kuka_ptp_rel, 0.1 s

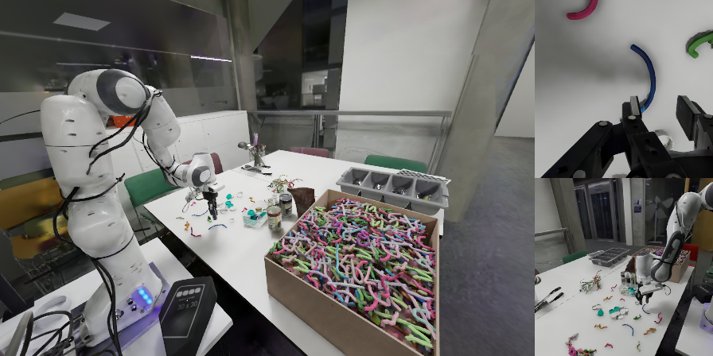R joints -5 9 22 -151 -10 159 63, 406 134 70, 0 -2 -100, 60 80 -1, 37. Camera 6 -647 641, 66 63 -41, 66 -74 -7

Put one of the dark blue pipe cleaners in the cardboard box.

PTP_REL {A1 1.18, A2 1.64, A3 -1.54, A4 0.37, A5 -1.70, A6 1.23, A7 1.61}
GRIP(37.0)
